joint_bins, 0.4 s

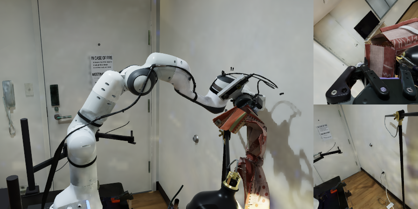R joints 0 32 -1 -78 -76 69 -24, 587 -281 507, -43 -90 -9, -63 37 -69, 54. Camera -24 -1216 850, 26 93 -26, 96 -27 0

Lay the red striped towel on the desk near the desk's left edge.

132 119 125 129 113 127 95 39
